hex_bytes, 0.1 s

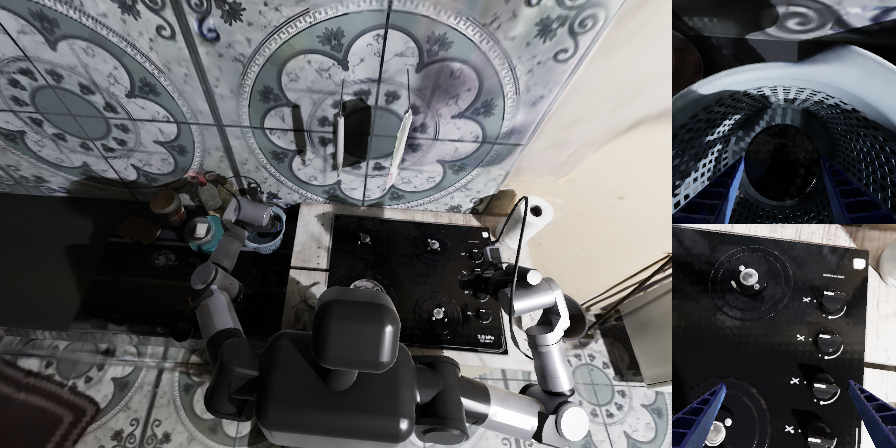R 451 1021 419, -5 82 58, 100 0 8, 103. L -261 1209 685, 0 94 33, 100 0 0, 68. Camera 1267, 1 86 51, 100 -1 0

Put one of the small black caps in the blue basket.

8008008008008008000007F37FA8098017F67F6369
